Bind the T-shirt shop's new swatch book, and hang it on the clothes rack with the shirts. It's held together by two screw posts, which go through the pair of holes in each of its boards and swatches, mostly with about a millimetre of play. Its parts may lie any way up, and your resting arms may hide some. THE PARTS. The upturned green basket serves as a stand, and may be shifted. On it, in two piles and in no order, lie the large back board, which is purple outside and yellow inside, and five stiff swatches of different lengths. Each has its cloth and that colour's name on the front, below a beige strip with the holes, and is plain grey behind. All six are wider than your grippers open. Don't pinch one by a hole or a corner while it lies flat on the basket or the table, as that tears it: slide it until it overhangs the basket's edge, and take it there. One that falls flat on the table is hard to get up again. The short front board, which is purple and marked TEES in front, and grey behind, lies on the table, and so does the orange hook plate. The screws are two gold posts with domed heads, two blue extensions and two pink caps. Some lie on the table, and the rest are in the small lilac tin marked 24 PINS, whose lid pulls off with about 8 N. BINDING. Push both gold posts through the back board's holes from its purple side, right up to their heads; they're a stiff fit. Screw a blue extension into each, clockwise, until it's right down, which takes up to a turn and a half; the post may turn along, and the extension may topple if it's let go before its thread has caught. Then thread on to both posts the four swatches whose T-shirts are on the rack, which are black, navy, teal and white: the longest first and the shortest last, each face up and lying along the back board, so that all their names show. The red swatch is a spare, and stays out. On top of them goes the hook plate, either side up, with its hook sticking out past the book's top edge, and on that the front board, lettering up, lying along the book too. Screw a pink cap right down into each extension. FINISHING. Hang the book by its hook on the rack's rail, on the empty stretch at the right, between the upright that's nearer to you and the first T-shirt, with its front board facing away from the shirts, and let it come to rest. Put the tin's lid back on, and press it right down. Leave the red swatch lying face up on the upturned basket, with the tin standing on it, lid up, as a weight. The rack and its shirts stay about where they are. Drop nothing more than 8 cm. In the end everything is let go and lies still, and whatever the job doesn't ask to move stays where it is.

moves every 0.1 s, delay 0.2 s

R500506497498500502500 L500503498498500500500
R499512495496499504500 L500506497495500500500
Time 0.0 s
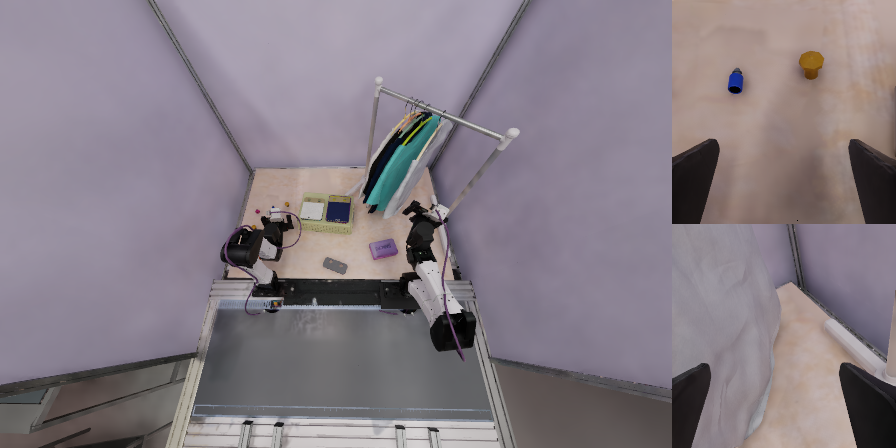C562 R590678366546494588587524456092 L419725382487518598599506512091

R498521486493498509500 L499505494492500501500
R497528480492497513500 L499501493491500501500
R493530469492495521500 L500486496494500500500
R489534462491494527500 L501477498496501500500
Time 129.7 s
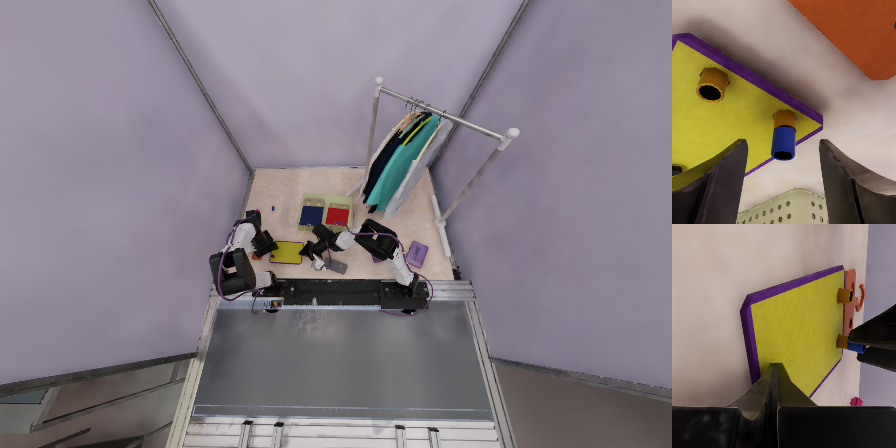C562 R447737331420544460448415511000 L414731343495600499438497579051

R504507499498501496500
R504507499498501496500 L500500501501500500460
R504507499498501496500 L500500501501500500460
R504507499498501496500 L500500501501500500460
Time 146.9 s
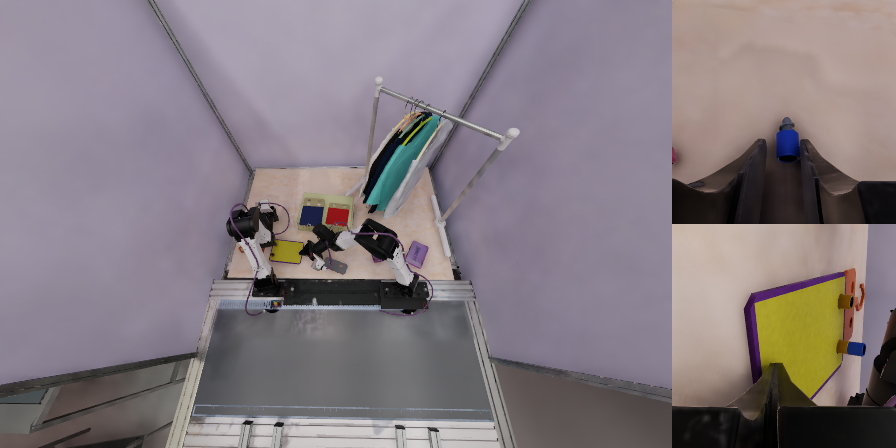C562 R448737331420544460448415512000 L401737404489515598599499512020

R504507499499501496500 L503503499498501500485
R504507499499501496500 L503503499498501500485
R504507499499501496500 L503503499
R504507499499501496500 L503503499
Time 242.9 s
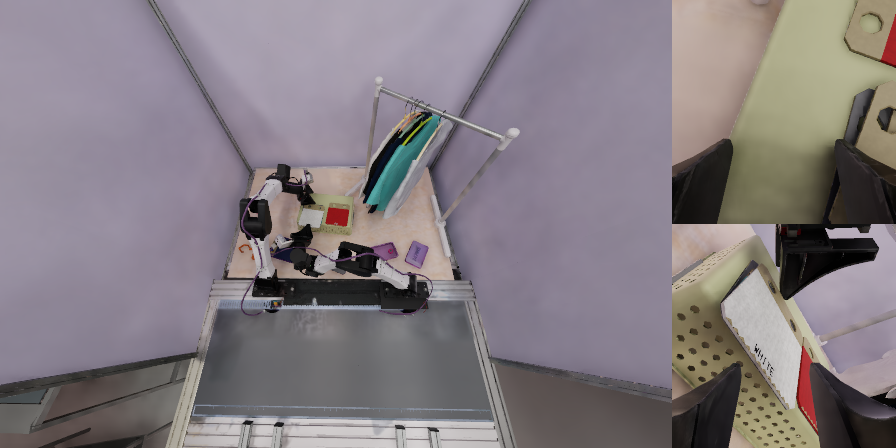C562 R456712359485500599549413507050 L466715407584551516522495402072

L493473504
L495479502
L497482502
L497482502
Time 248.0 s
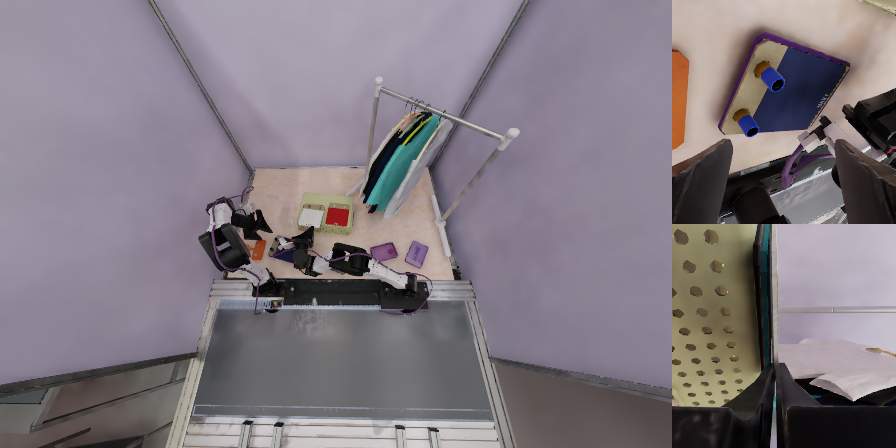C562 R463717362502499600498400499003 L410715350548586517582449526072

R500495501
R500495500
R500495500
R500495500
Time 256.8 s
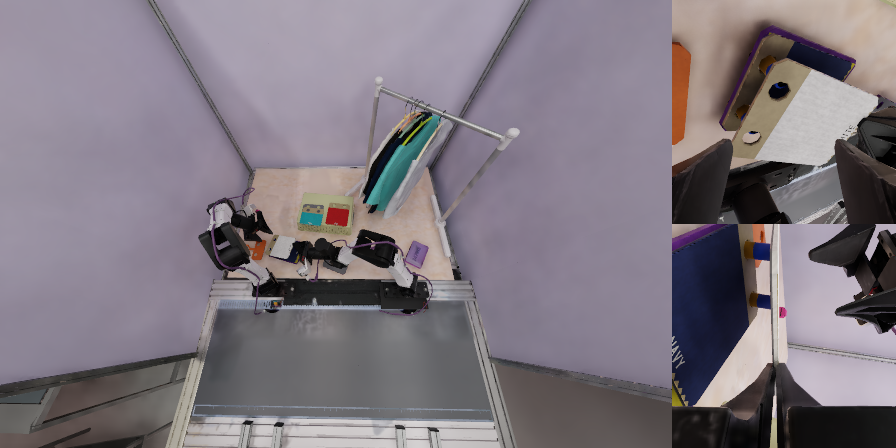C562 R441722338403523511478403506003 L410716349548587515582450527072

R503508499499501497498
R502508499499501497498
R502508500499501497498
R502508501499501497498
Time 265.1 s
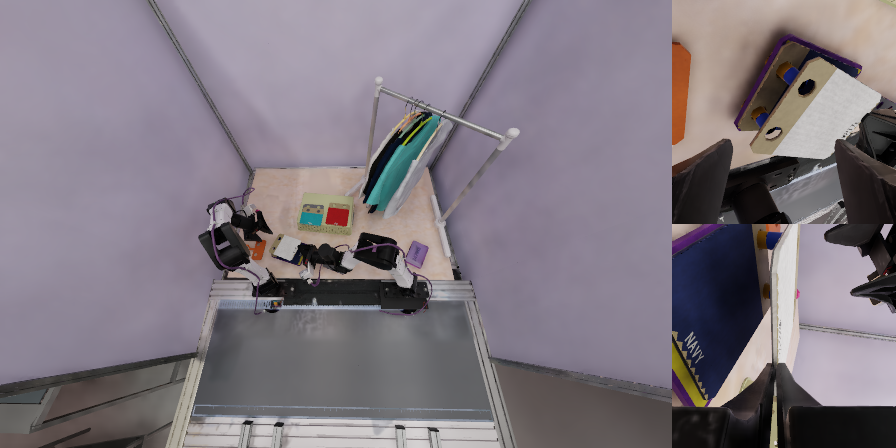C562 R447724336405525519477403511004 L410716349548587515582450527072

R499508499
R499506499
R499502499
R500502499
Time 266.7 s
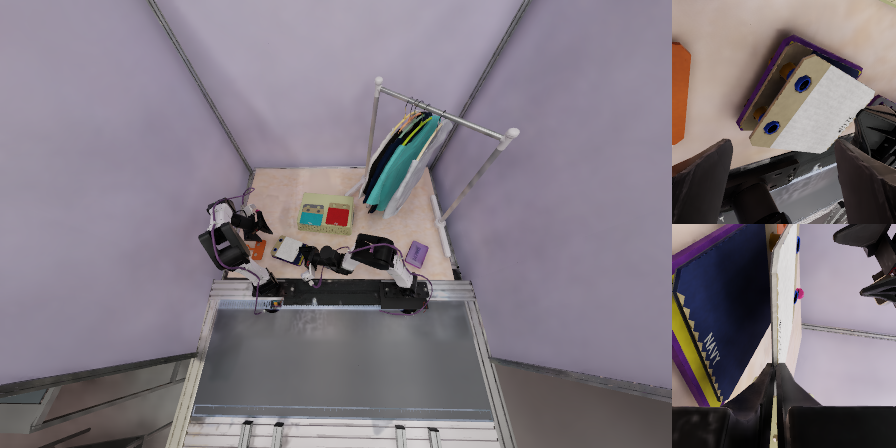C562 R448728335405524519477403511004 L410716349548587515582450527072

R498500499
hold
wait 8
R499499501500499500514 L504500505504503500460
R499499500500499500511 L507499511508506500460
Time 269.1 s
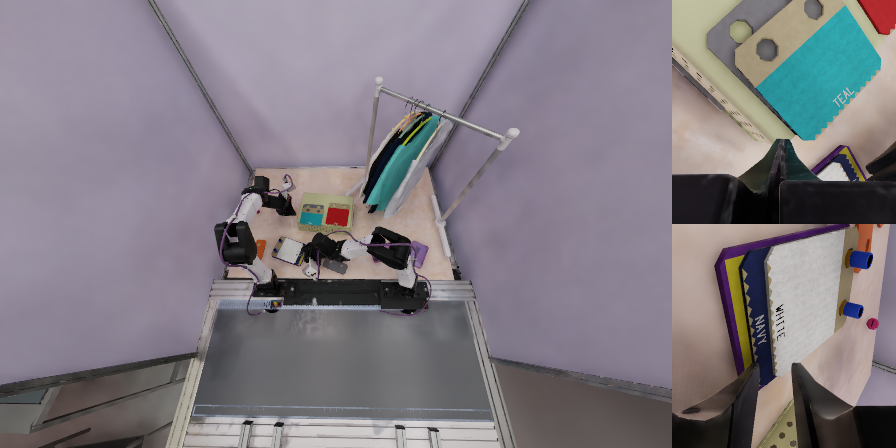C562 R453729334419558499444421524037 L447708378571565525556468423000

R503464531517546521500 L544491544532525493500
R512475533515551523500 L536503531520515494500
R519486536511554525500 L524508517510507496500
R524494537509556526500 L518508512505504497500
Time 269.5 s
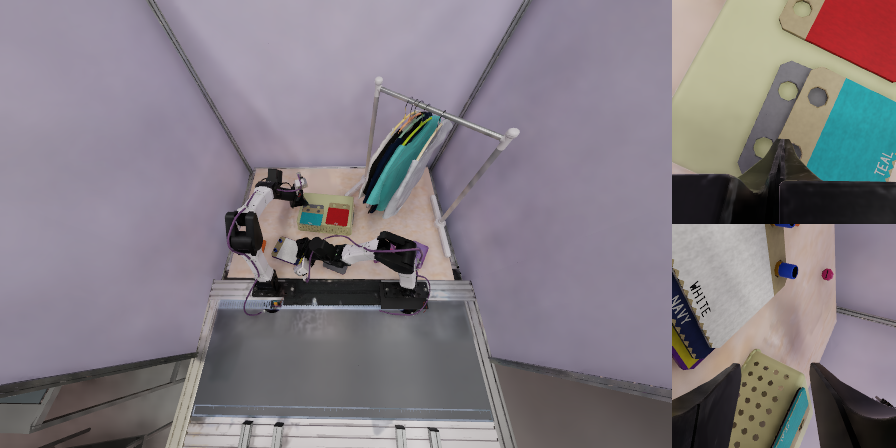C562 R450716337416546529461411525050 L461708391582554520528493404000

R526493536507556529500 L512504508504502497500
R524485534507555533500 L508502505502502498500
R519476533506553537500 L506499504502501498500
R519476531505552539500 L505499502502501498500
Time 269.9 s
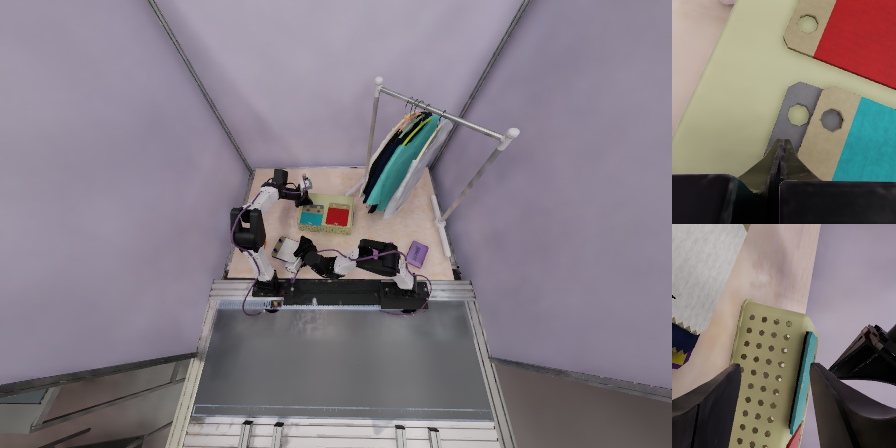C562 R453720345433528569488405527050 L465711394583552519524497403000

R519480526504545535500 L505498502502501498500
R519486520502539531500 L505498502502501498500
R518492513501528522500 L505499501
R516494509500520516500 L504499500
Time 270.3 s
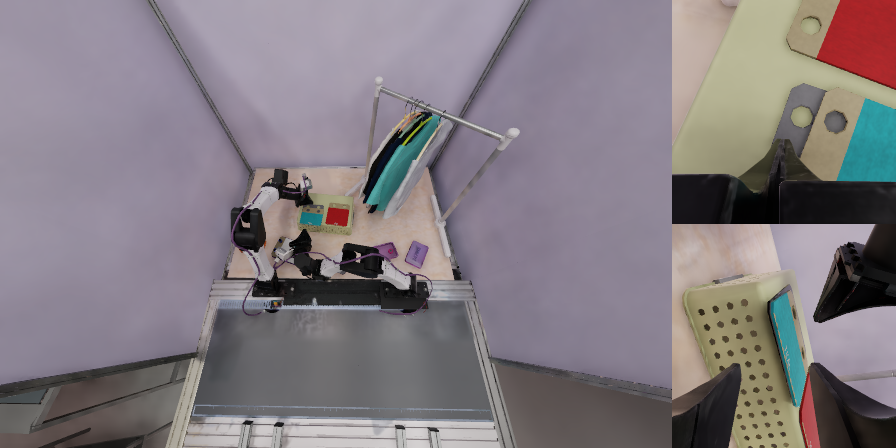C562 R453715353464506593530406517050 L466711395583552519523498403000

R513497506500513510500 L502500499
R511499505500508506500 L500502499
R508501505500505503500 L500502498
R507501504500504502500 L499503498
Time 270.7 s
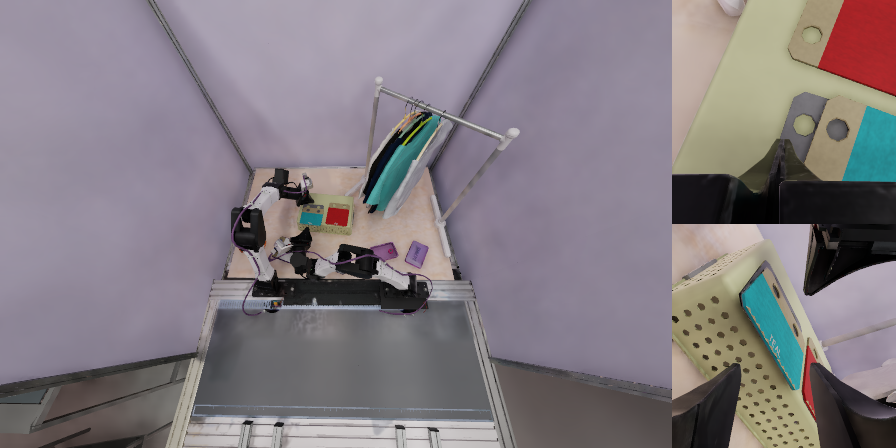C562 R455713355481501598546412509050 L467710395584550519523500403000

R506501504500503501500 L499503498
R505501504 L499503498
R503501504 L499502499
R502501502
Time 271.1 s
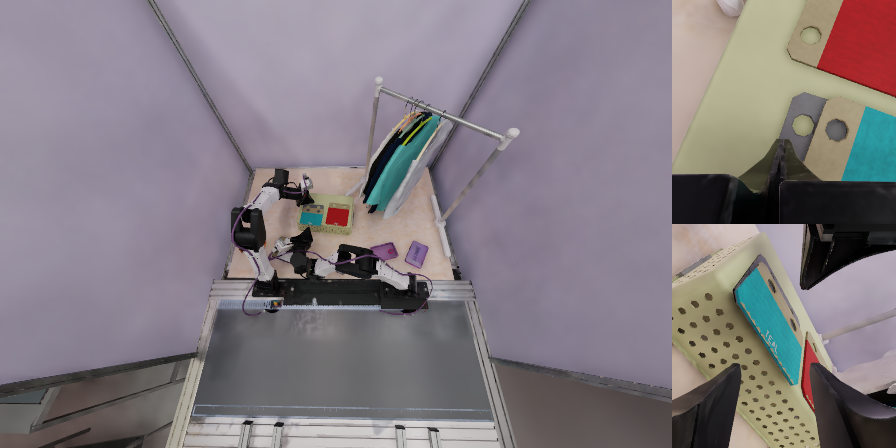C562 R456713355484500599548413508050 L467710395584550519523499403000

R501502502
hold
hold
hold
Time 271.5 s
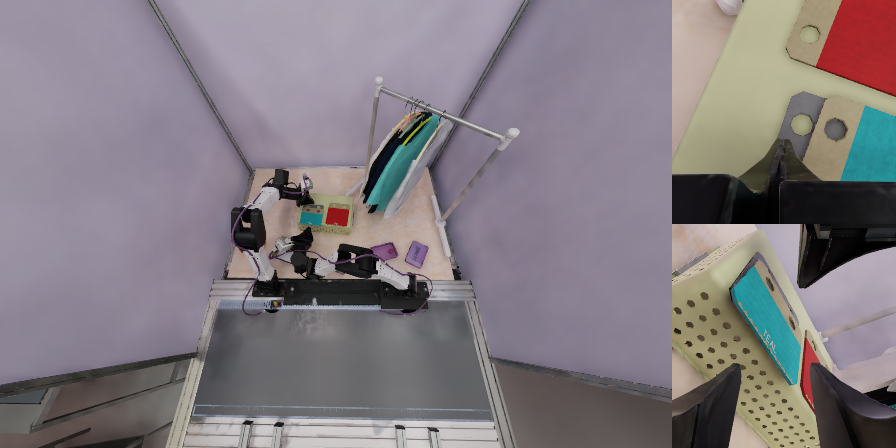C562 R457713356485500599549413507050 L467710395584550519523499403000

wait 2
L500503501501500500500
L500507501502500500500
L500510500
L499510500501501500500
L500508501
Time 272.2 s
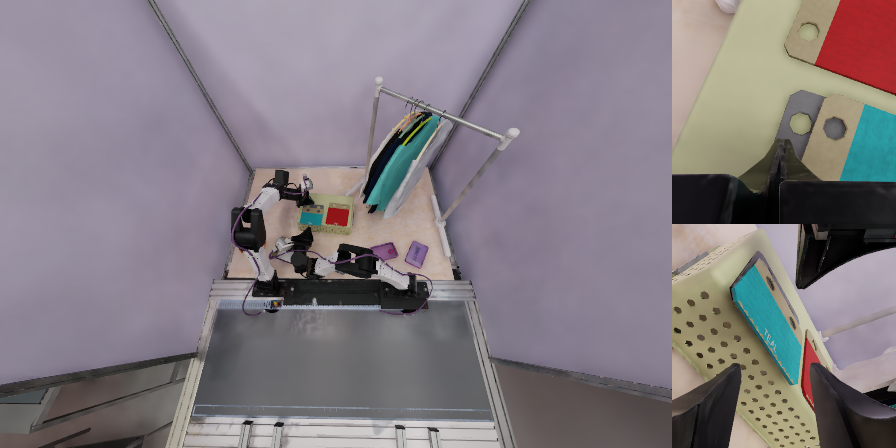C562 R457713356485500599548413507050 L467712394584550519523498403000

L500507502
L500504501
L500504501
L500505501502501499500
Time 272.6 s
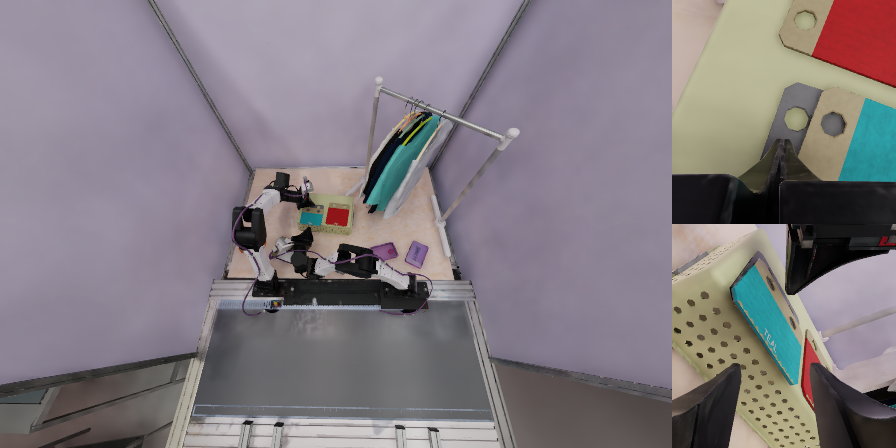C562 R457713356485500599548413507050 L467715393584551518523497403000

L500504501
L500502502
L500501502
hold
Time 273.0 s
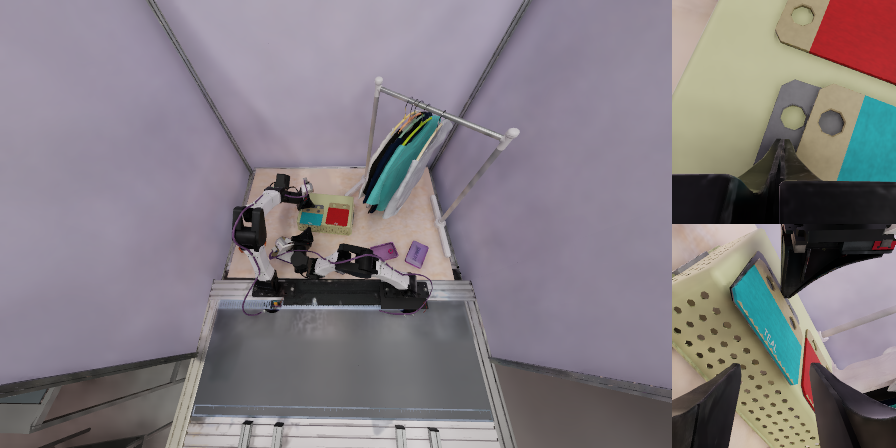C562 R457713356485500599548413507050 L467716393585550517522496403000

hold
hold
hold
L498501501501500501517
L497501500500500501517
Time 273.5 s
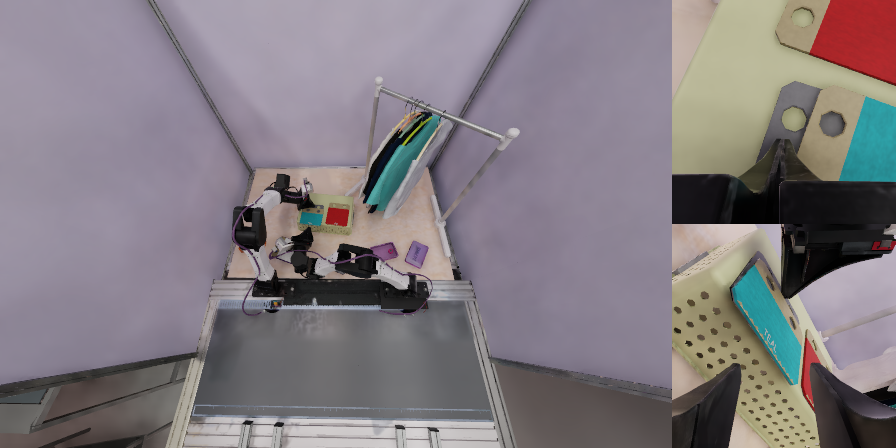C562 R457713356485500599548413507050 L467716393585550517522497402000

L496501500500500501533
L495501500499500501519
L494501501499499501513
L492501501
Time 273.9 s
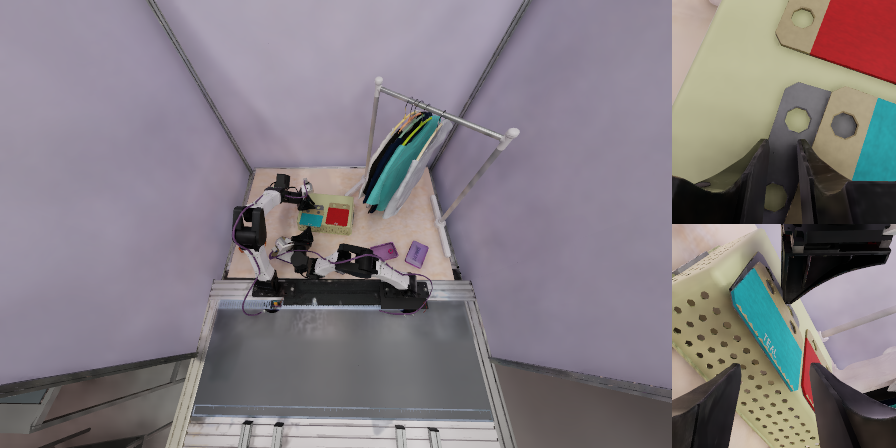C562 R457713356485500599548413507050 L467716393585549517521499402027

L493501501
L493501501
L493497497496498502500
L493493494493498502500
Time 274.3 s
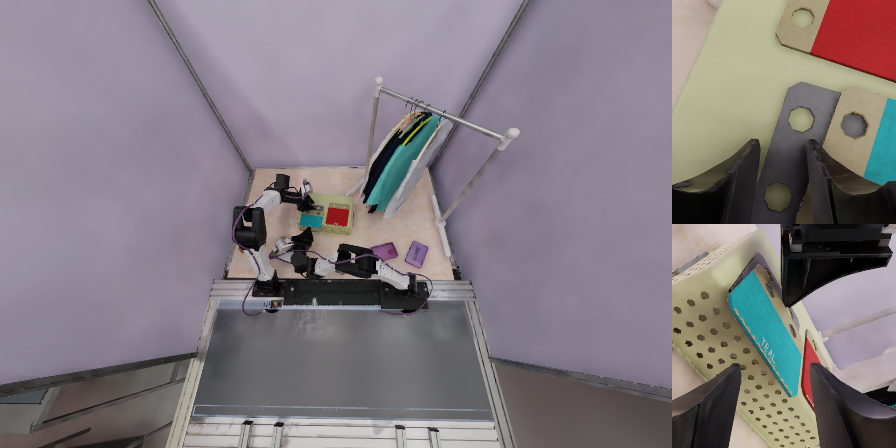C562 R457713356485500599548413507050 L467716393586549517520499402034

L491481496494498502500
L490469500496499502500
L489463507501499501500
L489463510504498501500
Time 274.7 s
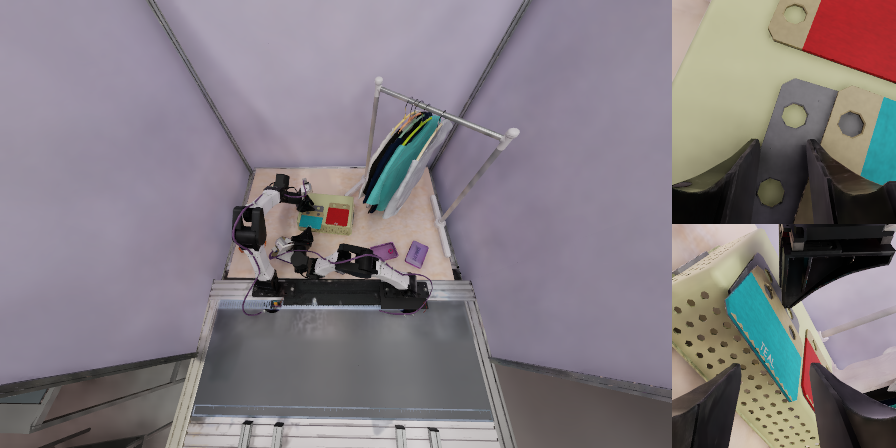C562 R457713356485500599548413507050 L466715392586550515520495402034

L492475505
L495481502
L497482502
L497482503
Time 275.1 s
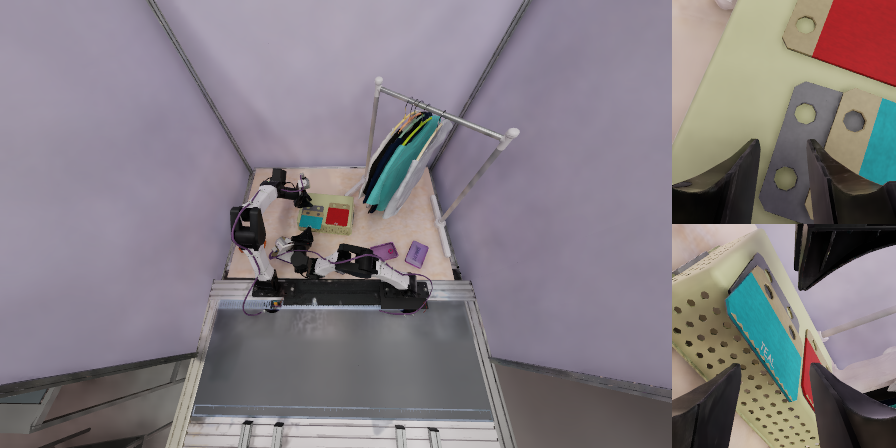C562 R457713356485500599548413507050 L464710394585550516521496402034

L497481504503499501500
L497481504503499500500
L497483504503499500500
L497489501
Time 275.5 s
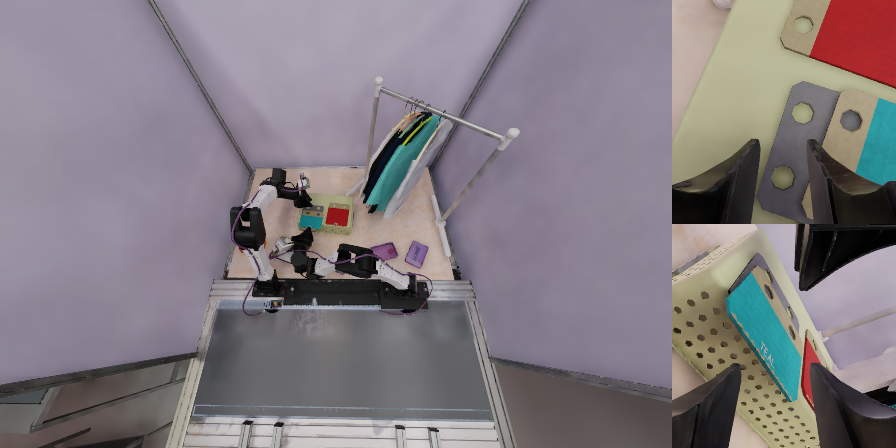C562 R457713356485500599548413507050 L464709394585550516521495402034

L497492499
L499493500
L499495500
L500499501
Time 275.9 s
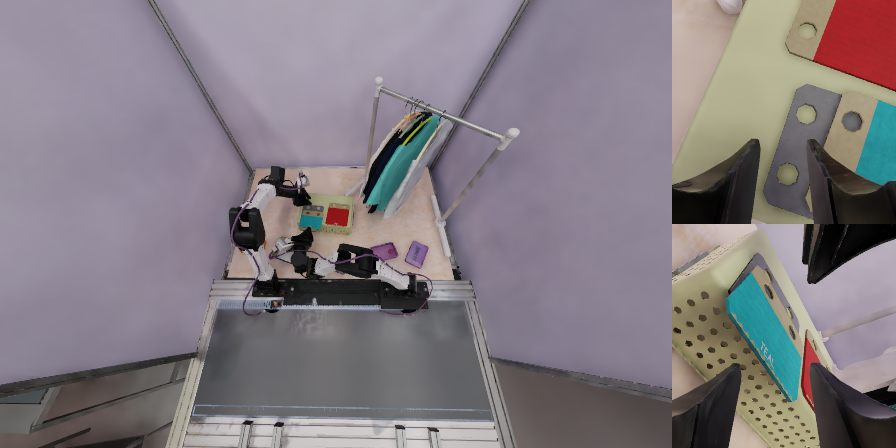C562 R457713356485500599548413507050 L464706394585550517521497402034

hold
hold
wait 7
R499501500501501493500 L502503505501500501486
R498501501502501486500 L504504510502500500486
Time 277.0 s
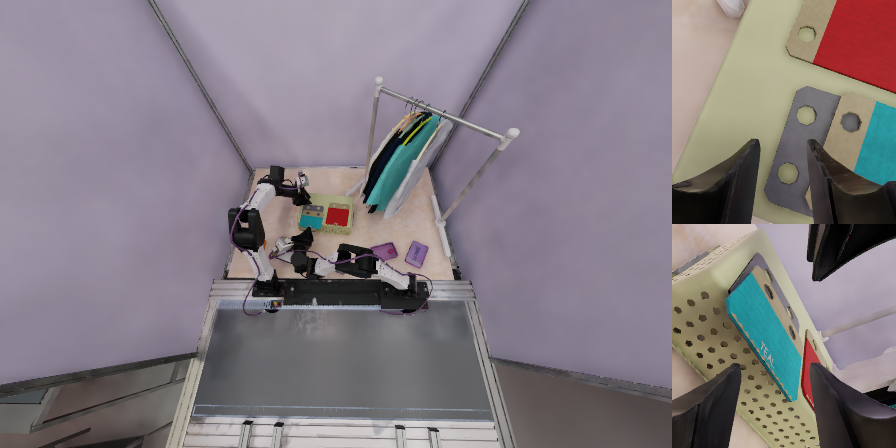C562 R457713356485500599548413507050 L464705395585550517522498402034

R494504503504502477493 L508509512502500500469
R491504505505503472493 L512514514501500501479
R488502506506503470492 L512518513498500501488
R489500505506503470500 L513521510496500501500
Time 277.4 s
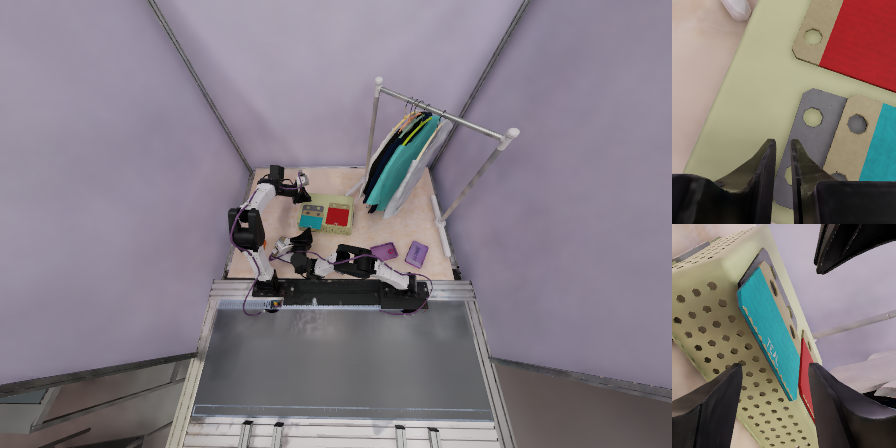C562 R456716356485501599535407506046 L464704396585549519522501402006

R491496507505503475500 L510517507496500501500
R493495509505503480500 L507512504
R496492512504503489500 L506509503
R498491515503502495500 L505508503
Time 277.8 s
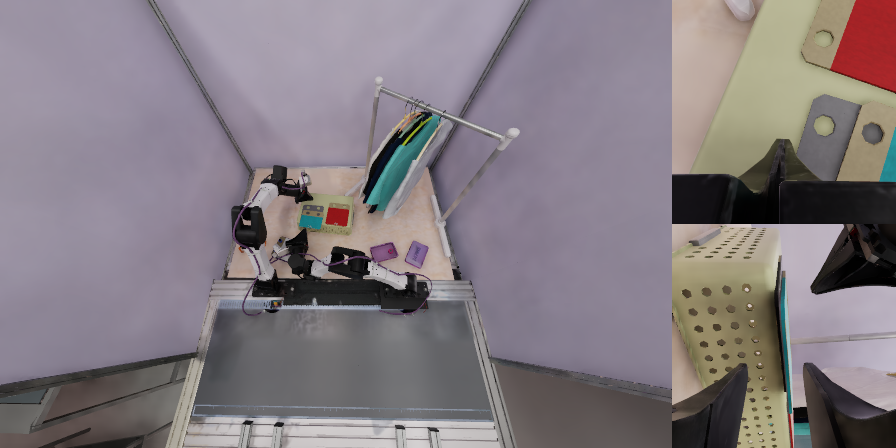C562 R453720358486501599506400502041 L466708398585549519522500402000

R500490515 L505509503
R499489514502501502500 L505509502
R497489509501500504500 L505508502
R495489504501499504500 L503506501
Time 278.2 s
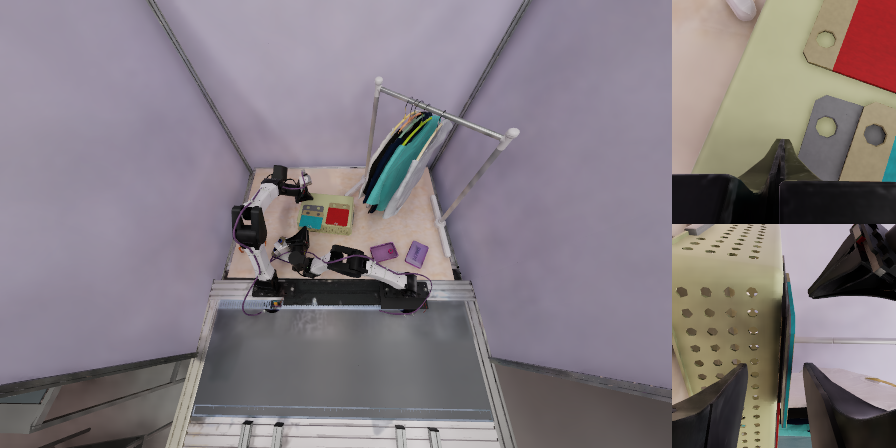C562 R454721362490501599495400500041 L466708399585549519522500402000

R493489501501498504484 L501503501
R492489499501498504483
R492488499501498504474
R492487499501498504485
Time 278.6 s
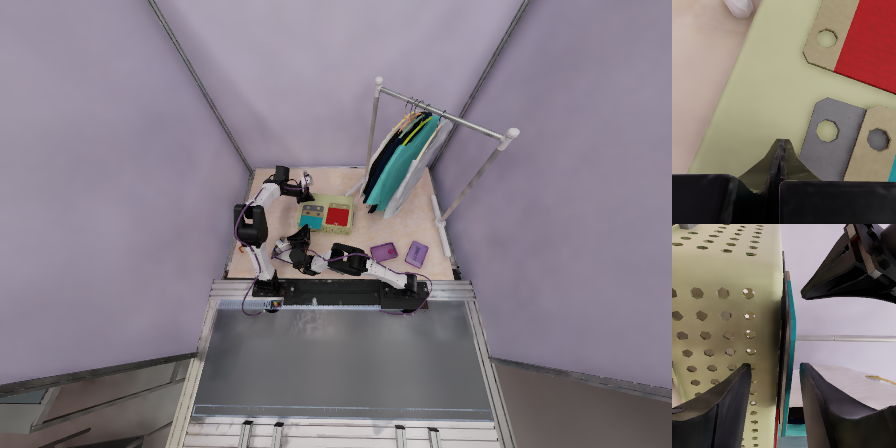C562 R456721364492500600495400500030 L467710399585550518522498402000

R493487499501498504480
R494488499501498503490
R494488499501498503494
R495494499
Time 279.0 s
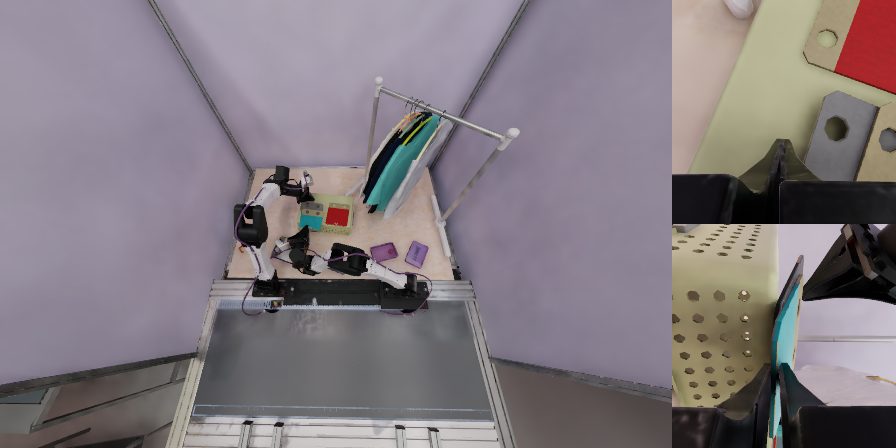C562 R455720364491500600497400499005 L467710399585550518522498402000

R495494499
R495494499
R495494499
R496494499
R496494499
R496494499
R497495499
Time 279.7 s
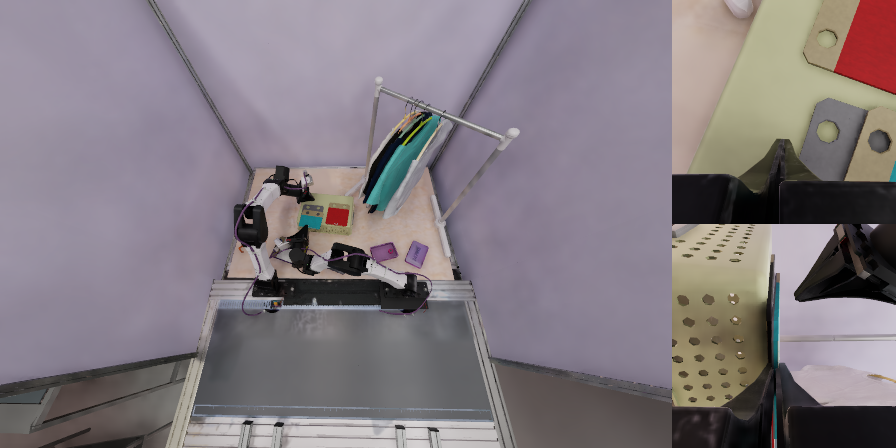C562 R455719365491499600498400499003 L467710399585550518522498402000

R497495498
R498495499
R499495499
R500496499
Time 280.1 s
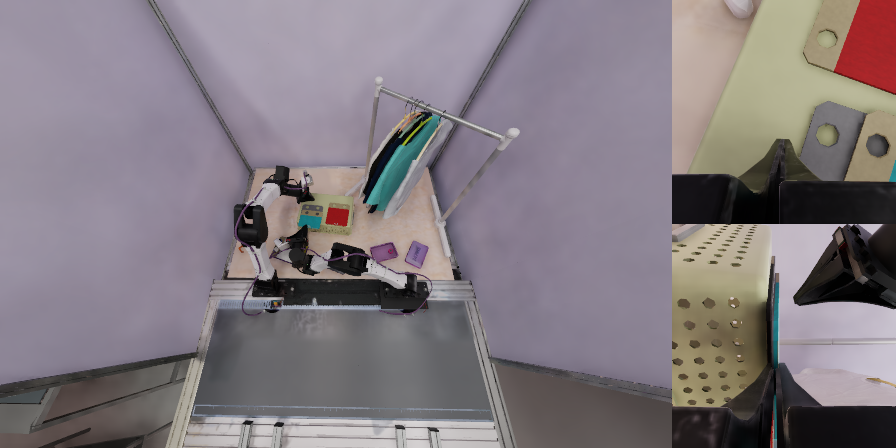C562 R454719365490499599497400499003 L467710399585550518522498402000

R500496498
R500496499
R500496499
R501496499
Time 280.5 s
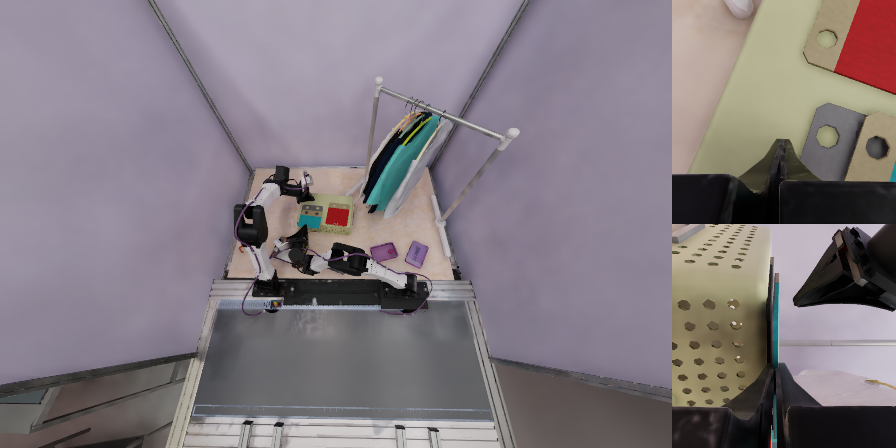C562 R454719365489500599497400499003 L467710399585550518522498402000

R501496500
R502496501
R502497501
R502497501
R502498501
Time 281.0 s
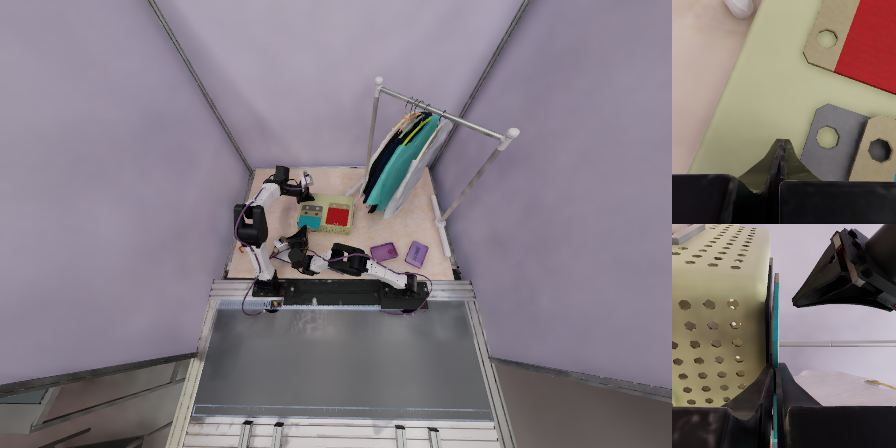C562 R453718364489500599497400499003 L467710399585550518522498402000

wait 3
R502495501
R502491501
R512486500500500502497
R522483499499499502497
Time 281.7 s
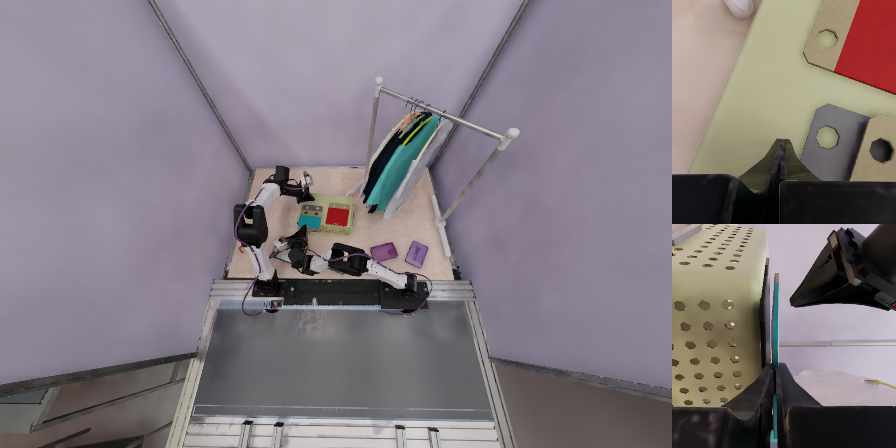C562 R453717364489499599498400499003 L467710399585550518522498402000

R540490497498498502497
R552497497498497502497
R559505498497497503497
R560509499497496503497
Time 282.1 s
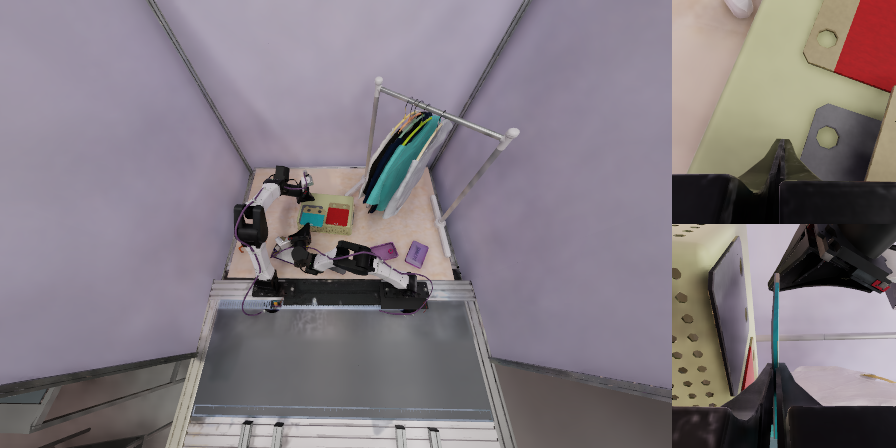C562 R460710362488499599500400499003 L467710399585550518522498402000

R553515501497497502497
R546520500497497501497
R527525500498497500497
R514529500498498499497
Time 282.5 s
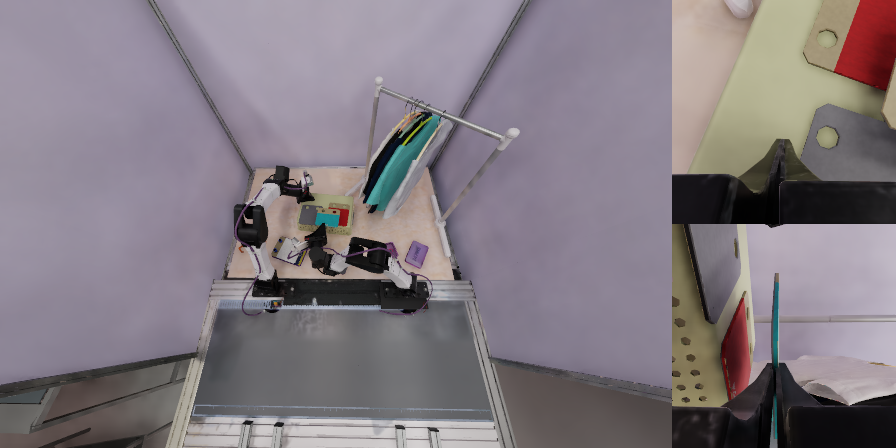C562 R479709361487502599500400502003 L467710399585550518522498402000

R504527501
R503529501498498498497
R503530501498499496497
R504530501498499494497
